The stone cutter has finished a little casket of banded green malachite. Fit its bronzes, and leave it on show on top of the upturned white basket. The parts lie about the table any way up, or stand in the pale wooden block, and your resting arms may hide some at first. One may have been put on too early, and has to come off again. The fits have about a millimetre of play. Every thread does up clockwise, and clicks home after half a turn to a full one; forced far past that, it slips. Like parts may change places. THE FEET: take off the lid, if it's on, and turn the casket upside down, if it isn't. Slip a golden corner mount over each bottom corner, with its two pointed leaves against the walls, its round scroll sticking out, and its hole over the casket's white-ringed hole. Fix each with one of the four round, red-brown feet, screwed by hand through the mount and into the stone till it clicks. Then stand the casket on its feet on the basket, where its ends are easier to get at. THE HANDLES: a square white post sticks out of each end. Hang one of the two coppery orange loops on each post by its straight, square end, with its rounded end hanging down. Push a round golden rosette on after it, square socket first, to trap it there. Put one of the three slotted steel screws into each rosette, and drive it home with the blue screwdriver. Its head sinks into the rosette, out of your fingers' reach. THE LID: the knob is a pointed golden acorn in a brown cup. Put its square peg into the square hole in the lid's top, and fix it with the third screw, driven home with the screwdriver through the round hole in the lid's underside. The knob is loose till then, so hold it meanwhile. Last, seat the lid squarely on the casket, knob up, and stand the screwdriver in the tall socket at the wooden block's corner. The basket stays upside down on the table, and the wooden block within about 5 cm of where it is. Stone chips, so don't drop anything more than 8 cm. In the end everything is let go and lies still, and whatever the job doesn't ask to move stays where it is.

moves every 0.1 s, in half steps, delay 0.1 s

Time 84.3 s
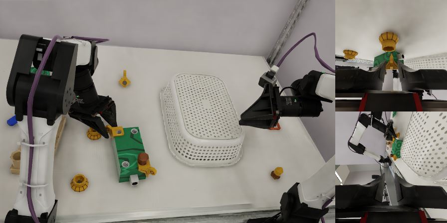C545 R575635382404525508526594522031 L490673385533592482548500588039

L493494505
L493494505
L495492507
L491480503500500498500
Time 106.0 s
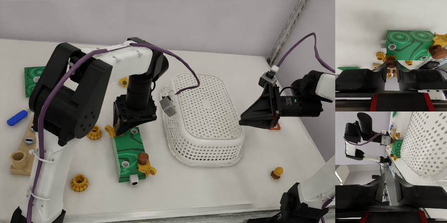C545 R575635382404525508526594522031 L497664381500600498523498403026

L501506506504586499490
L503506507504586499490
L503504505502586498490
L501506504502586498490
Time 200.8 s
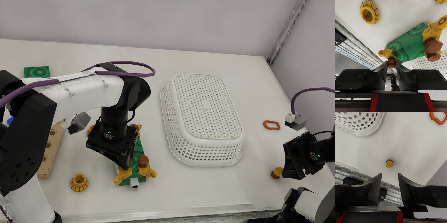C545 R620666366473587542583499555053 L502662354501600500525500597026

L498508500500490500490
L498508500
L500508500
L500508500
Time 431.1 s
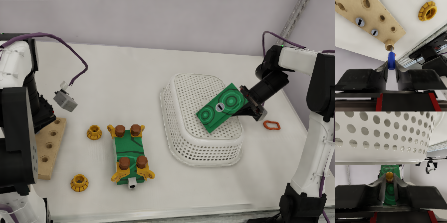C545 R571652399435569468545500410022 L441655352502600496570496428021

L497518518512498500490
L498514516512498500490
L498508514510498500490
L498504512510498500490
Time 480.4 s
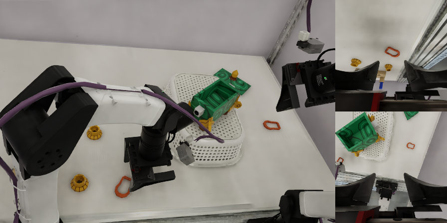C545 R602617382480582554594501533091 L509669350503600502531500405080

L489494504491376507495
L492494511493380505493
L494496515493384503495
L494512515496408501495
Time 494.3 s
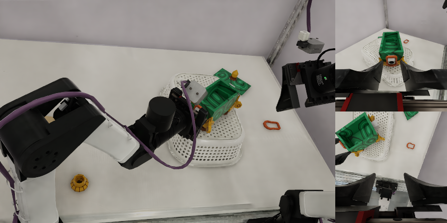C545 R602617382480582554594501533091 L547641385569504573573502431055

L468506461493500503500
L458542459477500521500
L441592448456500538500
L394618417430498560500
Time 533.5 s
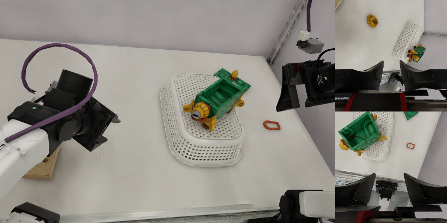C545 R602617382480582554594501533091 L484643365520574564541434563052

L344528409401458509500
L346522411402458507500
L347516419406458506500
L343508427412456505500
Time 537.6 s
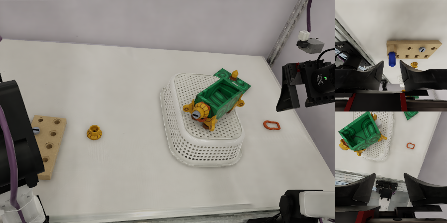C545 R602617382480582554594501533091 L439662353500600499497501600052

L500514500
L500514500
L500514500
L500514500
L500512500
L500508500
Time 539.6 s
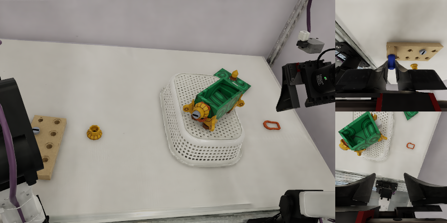C545 R602617382480582554594501533091 L439664353501600498495502600021

L514422490497498495490
L527408508513500494490
L543404523530500492490
L581414539552502490490
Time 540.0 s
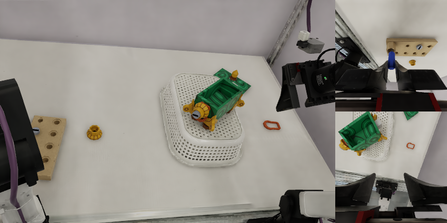C545 R602617382480582554594501533091 L439656353502600500494500600021

L611418554573502487490
L647426568592504484490
L659436569600504483490
L662430576608502482490
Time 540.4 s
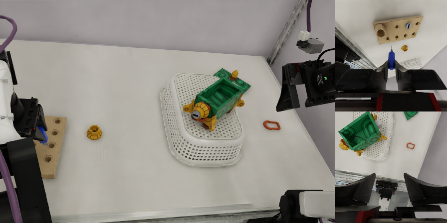C545 R602617382480582554594501533091 L459645358506593536497464593021

L659416586615498479490
L670396581618502468490
L676378576622506456490
L679354558620516434490
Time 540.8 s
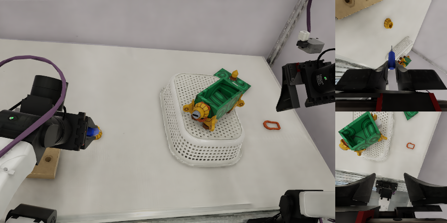C545 R602617382480582554594501533091 L488640361524564573503424565021

L680334542617526415490
L660326523611536400490
L658322500611548388490
L660388499590554403490
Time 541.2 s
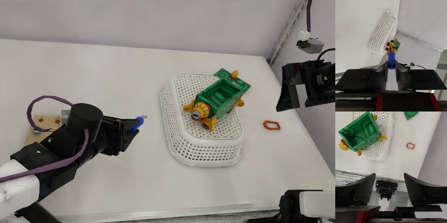C545 R602617382480582554594501533091 L507634366543533584491409540021

L667450496572558414490
L650508501548550439490
L633558503527542460490
L604546492523536467490
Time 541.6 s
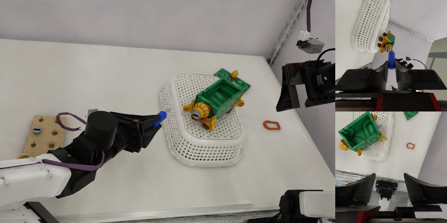C545 R602617382480582554594501533091 L520637371554517582480407532021

L577516486525528469490
L549472481527520470490
L527418484534512467490
L516388488536508467490
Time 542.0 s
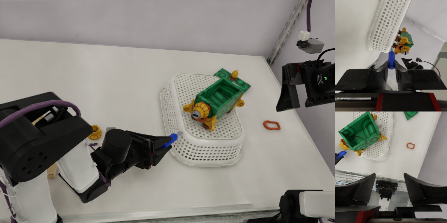C545 R602617382480582554594501533091 L530653371563520575482409539021

L512408490528506474490
L510428487523506481490
L510438489521506483490
L508444489518504487490
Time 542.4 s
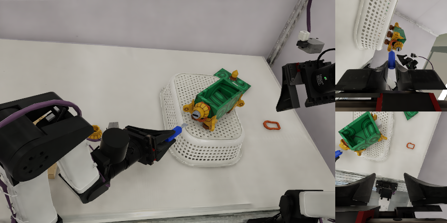C545 R602617382480582554594501533091 L531647371565509576476408532021

L505460493514502490490
L503474496509502493490
L500488500
hold
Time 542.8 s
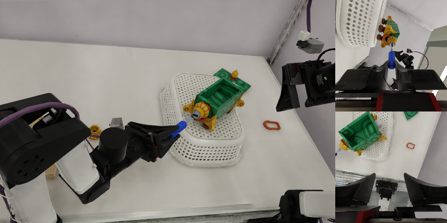C545 R602617382480582554594501533091 L532640369567499574470408526021

L499506504
L499512504
L499512504
L499512504
L500512502
L502510502
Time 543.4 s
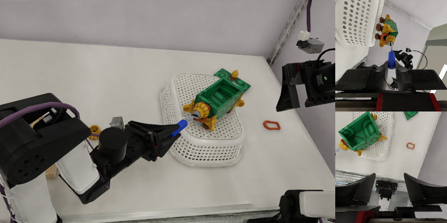C545 R602617382480582554594501533091 L532639369567499574470408526021

L502506500
L500504502
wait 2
L504506503497500504490
L506508503497502504490
L511506510497502506490
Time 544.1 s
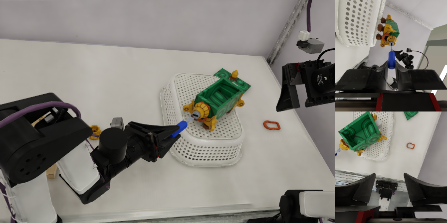C545 R602617382480582554594501533091 L532640369567500574471408526021

L516498515499504504490
L515492519
L511490518
L504496515
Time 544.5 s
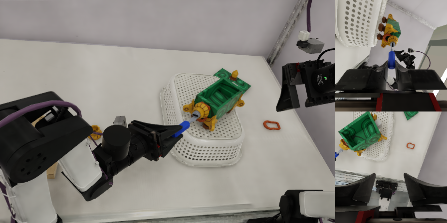C545 R602617382480582554594501533091 L534640371569501573473408527021

L502498510
L501496508
L501494508
L501492508
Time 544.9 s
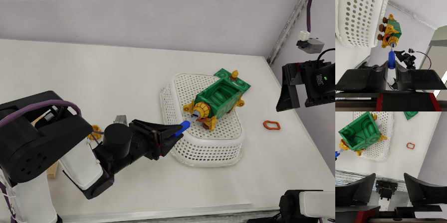C545 R602617382480582554594501533091 L534641371569503572474408528021

L501492508
L501492508
L501494504
L500496502
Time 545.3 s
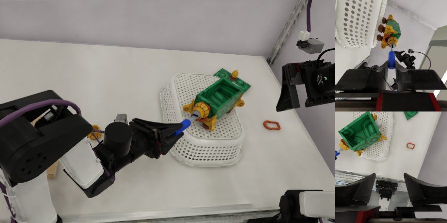C545 R602617382480582554594501533091 L534640372569502573474408528021

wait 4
L502500502
L502502502
L505502507
L507502509498500502490
L507500509
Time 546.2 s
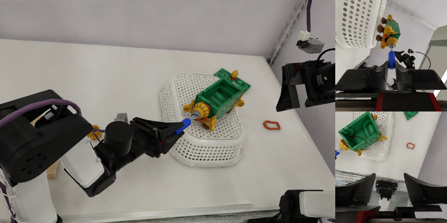C545 R602617382480582554594501533091 L535640372569502573474408528021

L507498507500500502490
L503500505
hold
hold
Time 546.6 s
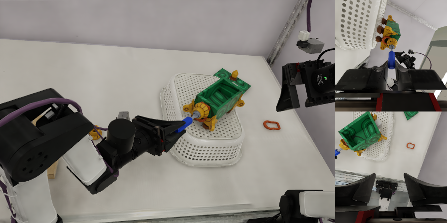C545 R602617382480582554594501533091 L536640373569503573474407528021

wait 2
L500508500513500518490
L502518498527502537490
L500518500540502553490
L500516500549502564490
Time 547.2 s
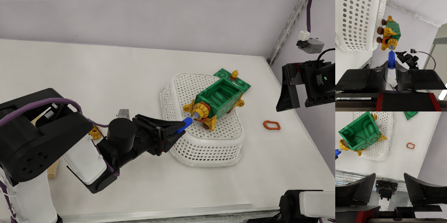C545 R602617382480582554594501533091 L536640374568503573485403519021

L498514500552502569490
L498514502552500569490
L497512504554500569490
L497512504554500567490
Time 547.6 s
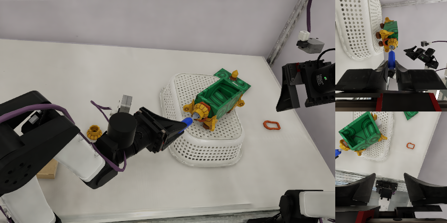C545 R602617382480582554594501533091 L536640374569504573514401493021

L497510504554498569490
L495508503554498567490
L495508503554496567490
L495508503554496567490
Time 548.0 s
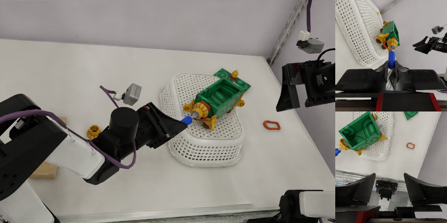C545 R602617382480582554594501533091 L536639374568504573537412470021

L497506504554494567490
L495506505556494567490
L495504505556494567490
L493502505556494567490
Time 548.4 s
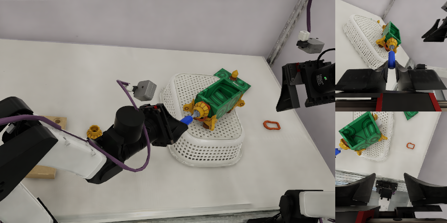C545 R602617382480582554594501533091 L537639374567504574561441447021

L493502505554494567490
L493500505555494565490
L493498505557494566490
L493496505557494566490
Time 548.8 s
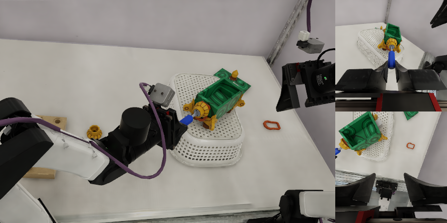C545 R602617382480582554594501533091 L537639374567504574572472437021

L495496505557492564490
L497492504557494564490
L497494504557494562490
L499492504557494562490
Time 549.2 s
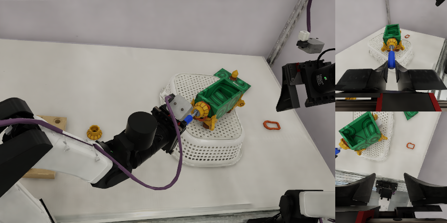C545 R602617382480582554594501533091 L537639374566504575574512434021

L499490504559494560490
L499488506559494560490
L499488504560494558490
L499486504560494558490
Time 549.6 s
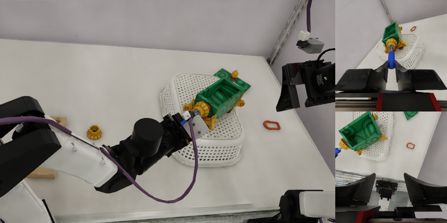C545 R602617382480582554594501533091 L538639374566504575564550441021

L500488502558494556490
L500490498556496555490
L501496496544498543490
L501504492532500531490
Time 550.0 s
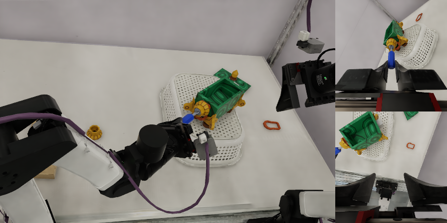C545 R602617382480582554594501533091 L538639375565503576542582460021

L501504492520500517490
L500504490511500508490
L500504490
L498504490
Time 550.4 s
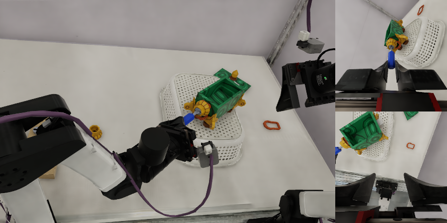C545 R602617382480582554594501533091 L539639375565503576535587466021

L498504490
L498504490
L500504490
L499504492
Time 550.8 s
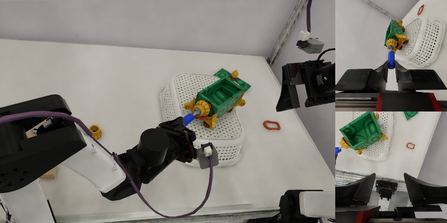C545 R602617382480582554594501533091 L538639374565502576535588467021

L501504496
hold
hold
hold
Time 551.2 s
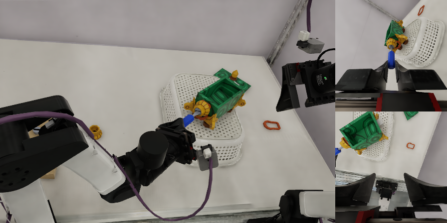C545 R602617382480582554594501533091 L538639374565501576536588468021

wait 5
L496502497
L493502495
L488504488
L480500483
L482494483
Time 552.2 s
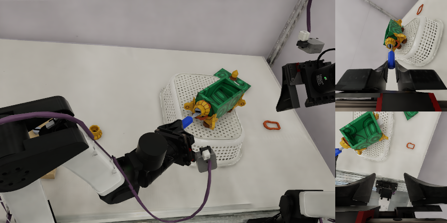C545 R602617382480582554594501533091 L537642372565504576534588467021

L484482485
L489482494
L490488496
L490494500
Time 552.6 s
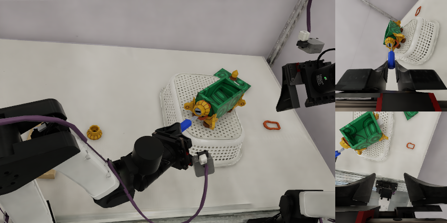C545 R602617382480582554594501533091 L537641371566502575535588467021

L492494501
L492492501
L491492503
L492492501
L494498501
L496504501
